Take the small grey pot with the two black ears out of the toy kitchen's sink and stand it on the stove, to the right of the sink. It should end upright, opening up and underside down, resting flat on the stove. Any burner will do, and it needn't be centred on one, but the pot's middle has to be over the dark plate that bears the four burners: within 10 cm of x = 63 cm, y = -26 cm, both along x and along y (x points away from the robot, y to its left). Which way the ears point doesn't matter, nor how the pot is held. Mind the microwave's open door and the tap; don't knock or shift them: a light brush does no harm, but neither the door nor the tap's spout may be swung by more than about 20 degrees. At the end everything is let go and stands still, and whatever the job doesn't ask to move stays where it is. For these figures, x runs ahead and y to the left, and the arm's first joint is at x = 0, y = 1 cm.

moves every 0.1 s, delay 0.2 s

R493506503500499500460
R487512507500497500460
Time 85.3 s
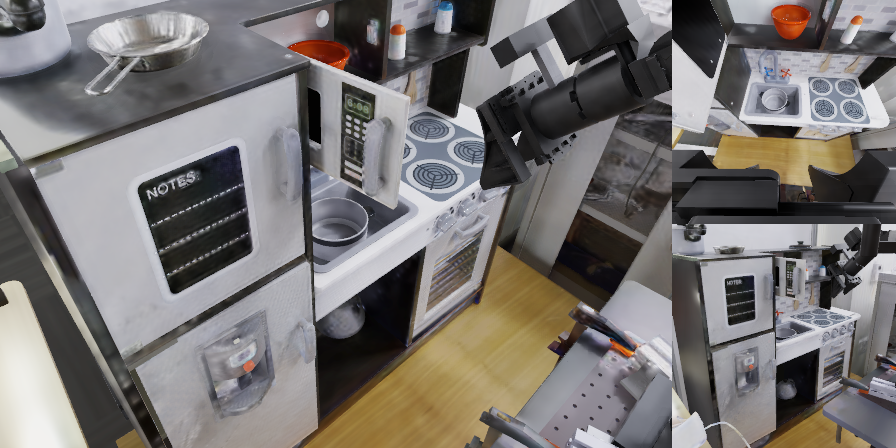C541 R551595386452570553572498569074

R474524513499494500470
R464538516498491499492
R453553520496486497510
R449560521496482497500
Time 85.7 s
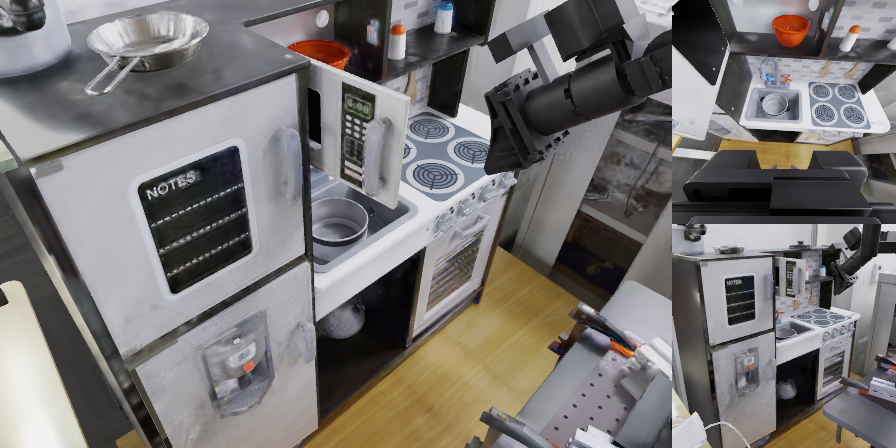C541 R546596390448567553571498571033

R447562522497480497500
R445560521498478499500
R444556521499478500500
R441550522500477502500
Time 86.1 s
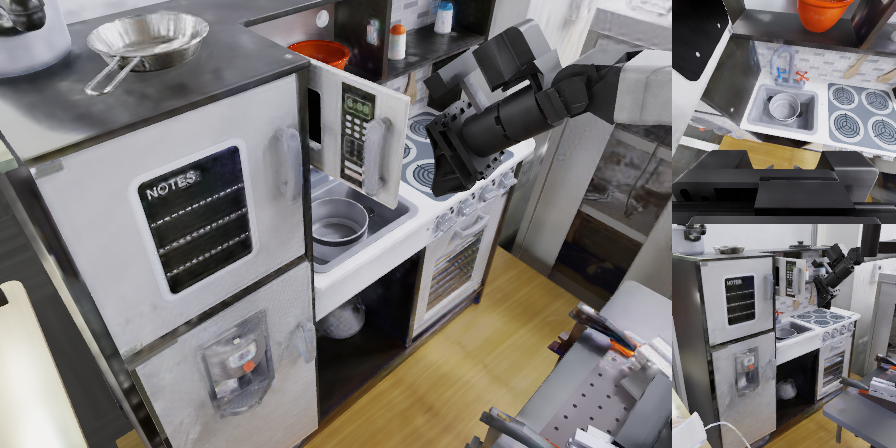C541 R531614397444571542559499581029

R440545524501478503500
R440544524501479503500
R447542520501484502500
R455542515500488501500
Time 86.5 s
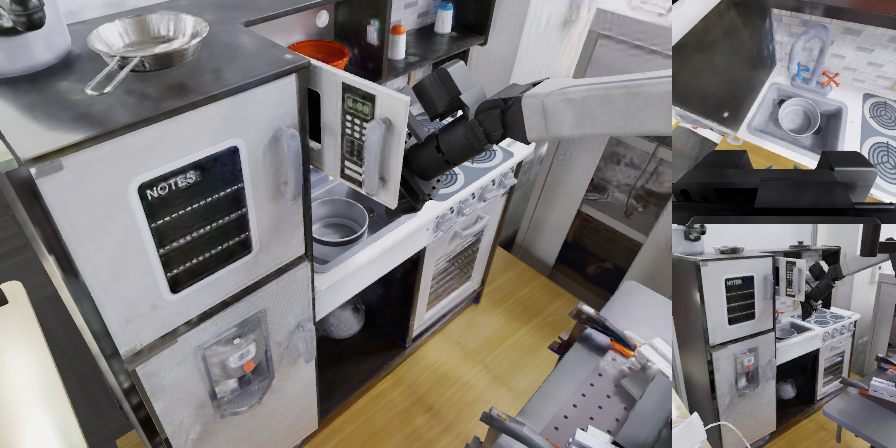C541 R514628406436571530543501590029

R468536508500492500500
R476530505499494499500
R486523501499496499500
R492519499499497498500
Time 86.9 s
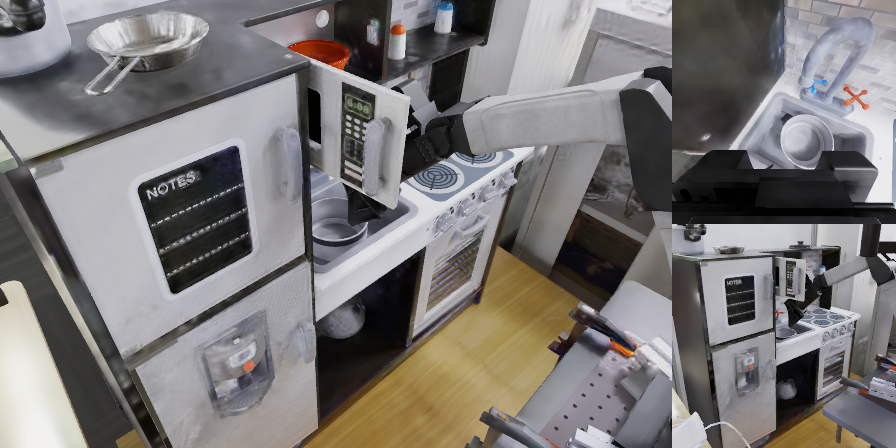C541 R502636411433569525536501593029

R497518496498497498500
R498518496498497497500
R498519496498497497500
R498519496498497497500
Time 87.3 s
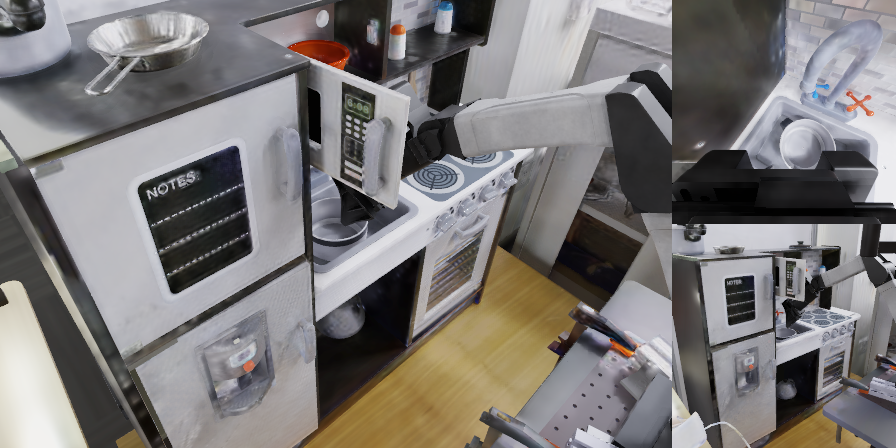C541 R501636412432568526536500593029

R499519495497498497500
R500514495498498498500
R501506497
hold
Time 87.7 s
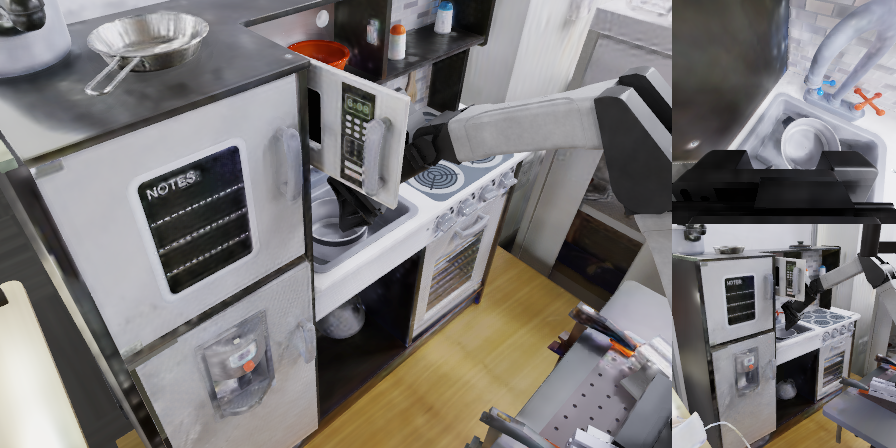C541 R500641411433570523534501594029

hold
hold
hold
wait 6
R500498500
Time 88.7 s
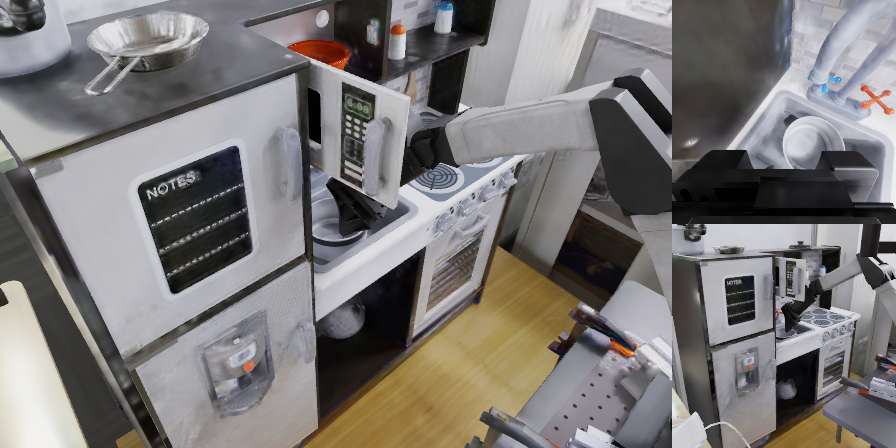C541 R500642411433571522533501594029

R500497501
R500496501
R500496501
R500497501
R500497501
R492501504
R484505506
R476513511
R471522512
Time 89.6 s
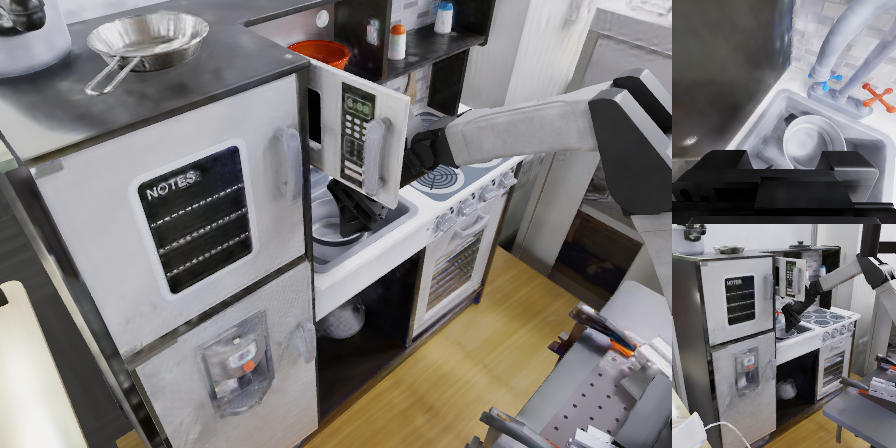C541 R500641411433570523533501594029

R477530508498501498500
R485535504497502496500
R489532504497502497500
R490527505498502498500
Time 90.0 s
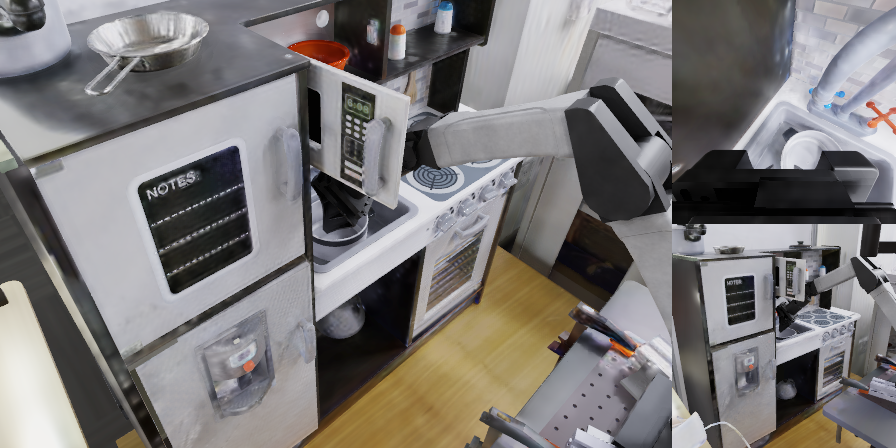C541 R492644414431569522531500595029

R490523506499503498500
R491522505499503498500
R491521505
R493521504
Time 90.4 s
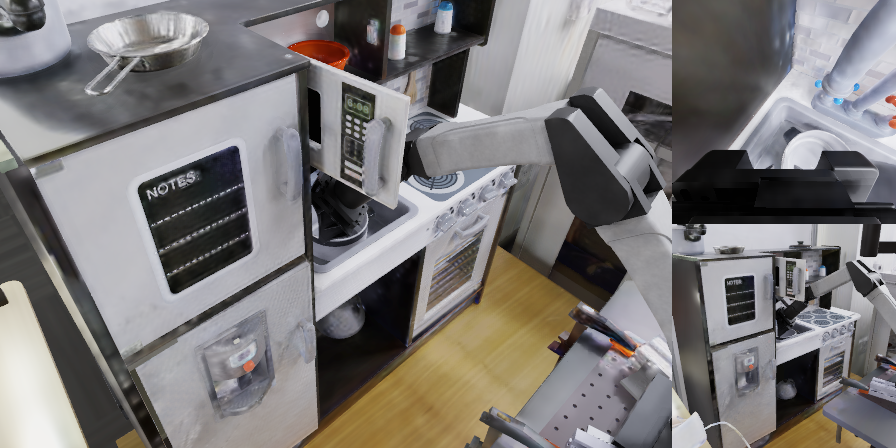C541 R491649414432570521531501595029

R493521504
R494521504
R494521504
R494518504
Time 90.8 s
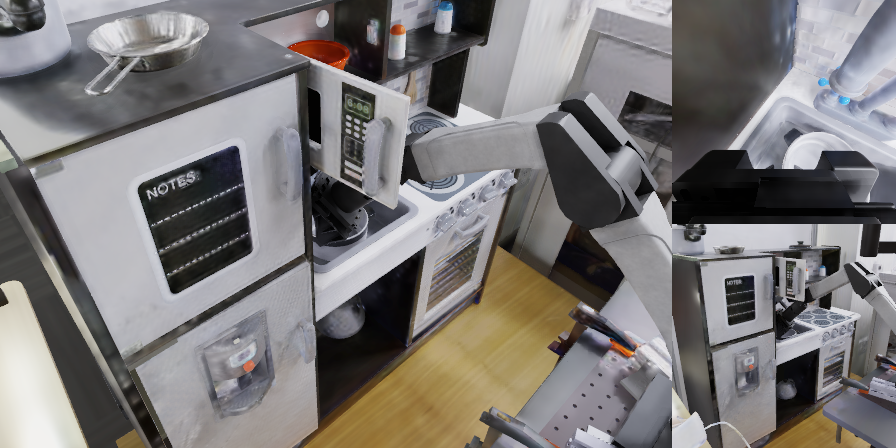C541 R490651414432570521531501595029

R495516504
R495514504
R496513504
R496513504
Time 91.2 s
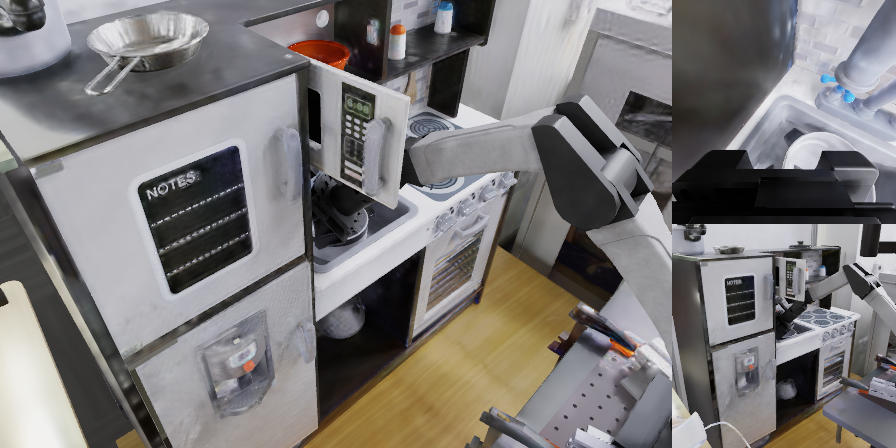C541 R489652415431570521531501595029

R496514503
R497513502
R500510500
R500504501
hold
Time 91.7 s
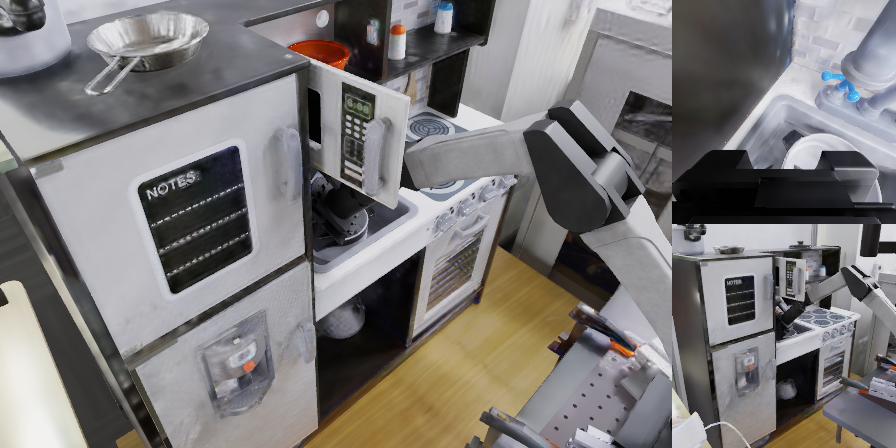C541 R488656415433571522532502595029

R500497501
hold
hold
hold
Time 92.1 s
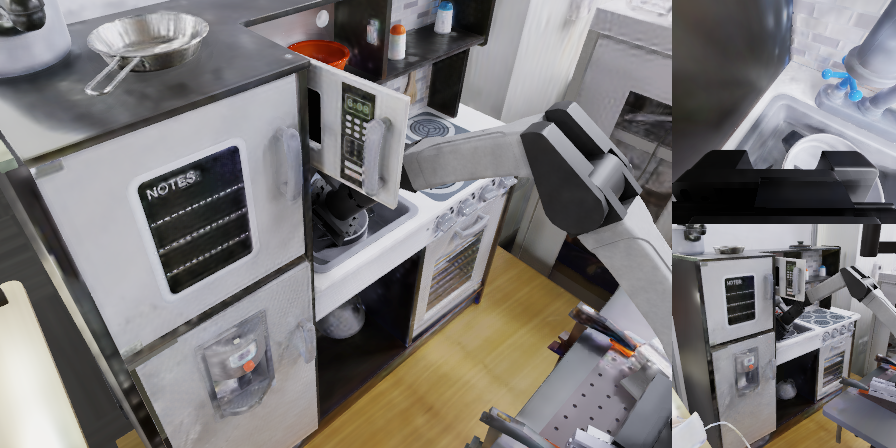C541 R488655416433571523533501594029

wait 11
R502501500500500500471
R502501500500500500471
R501501500500500500484
hold
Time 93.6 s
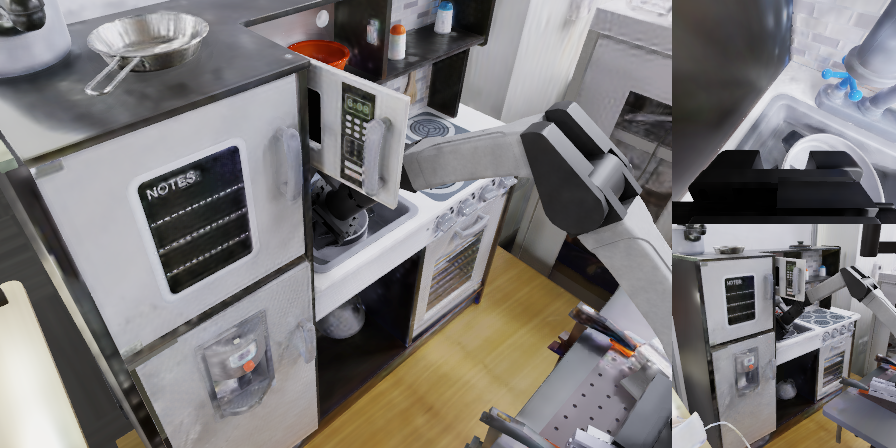C541 R488656416433571523533501594004

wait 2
R502493497
R503485496500500501496
R503470495501503504496
R503456495502507507497
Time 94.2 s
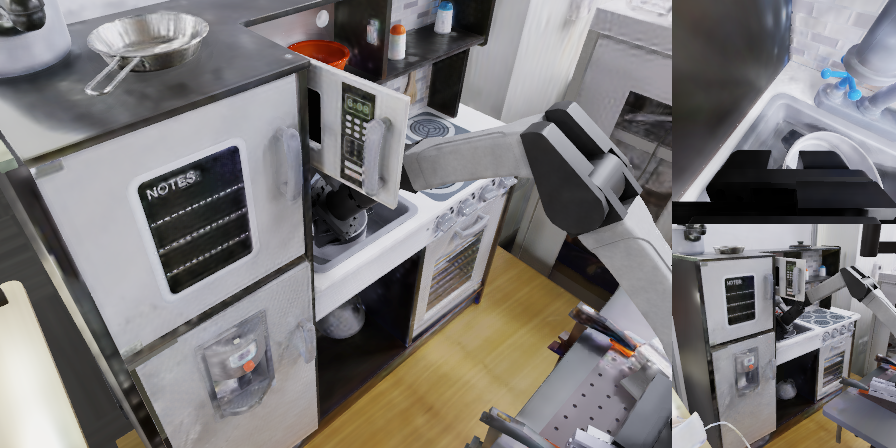C541 R488656416433570523533501594004

R501434500505515511496
R496414506509522515496
R505410528510529512496
R519415545507535507497
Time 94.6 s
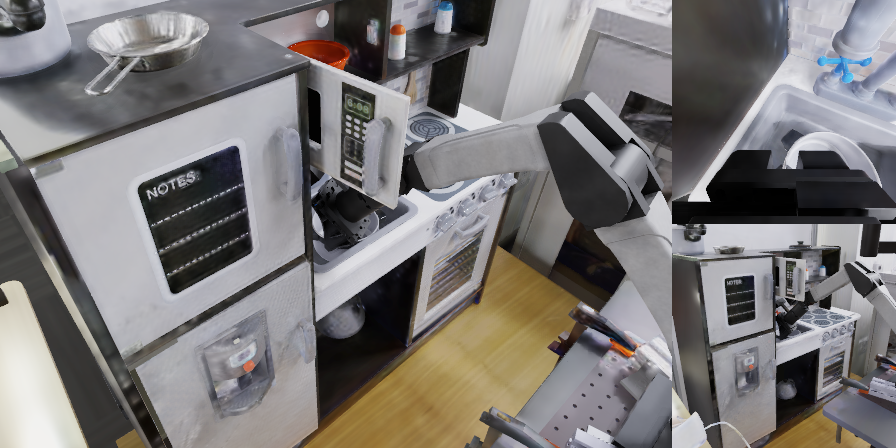C541 R493650412436571528542503591004

R539438560502535500497
R555459570497534495497
R569476571497526495497
R574495565497518495497
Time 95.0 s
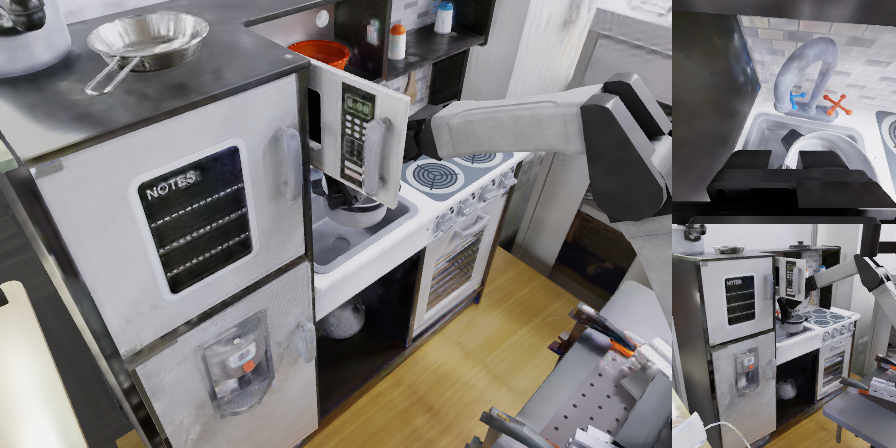C541 R499630424444567548566502575004

R572511551496510495497
R562512543497503496497
R546511535499498498497
R534513530500495499497
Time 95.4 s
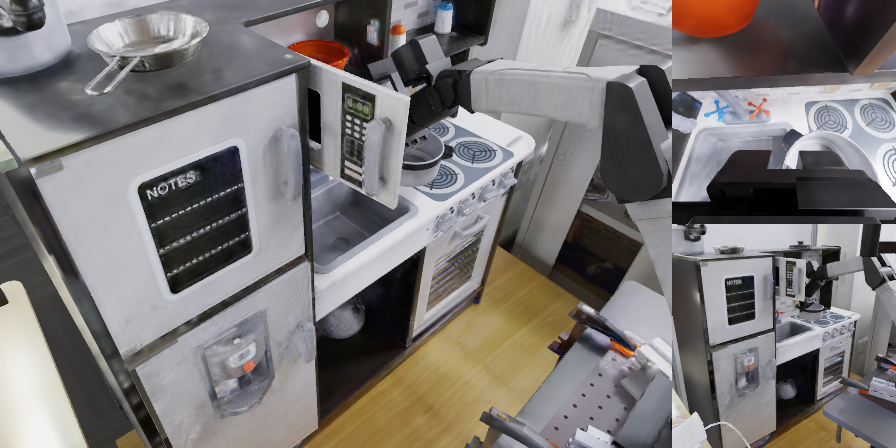C541 R524628445457570557581501559004

R520516521500494500497
R510518516501494500497
R501515511502494501497
R497513509502495501497
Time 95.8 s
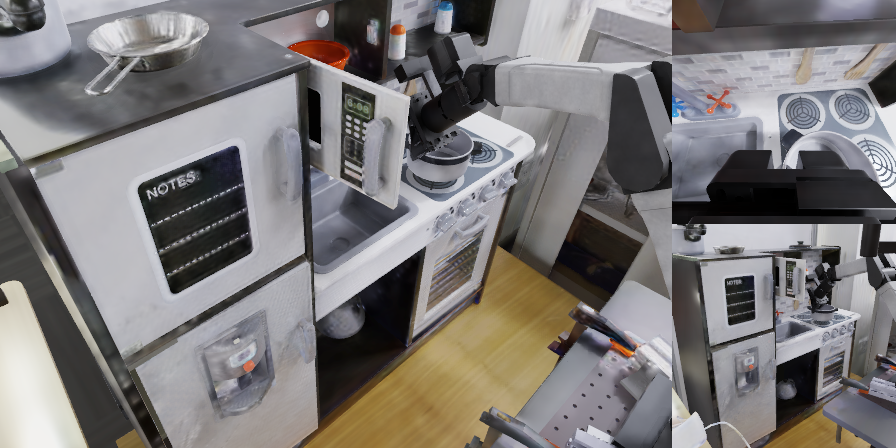C541 R535633452459572555581501559004

R496509510503496502497
R496506511504497502497
R497502511504497502497
R497500512504498502497
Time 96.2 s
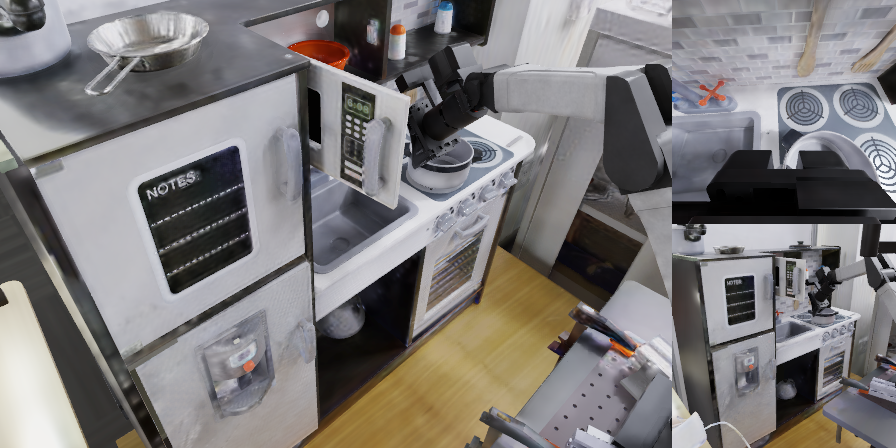C541 R535637451458574553579502561004

R497499512504498502497
R497499512504498502497
R497499512504498502497
R498498510504498502497
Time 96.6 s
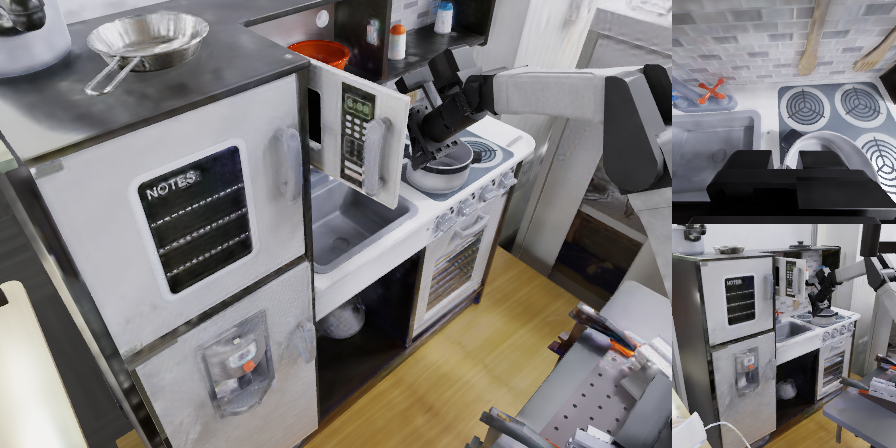C541 R535638451457573553579502562004

R498498508503499502497
R498498505
R499499503
R499499501
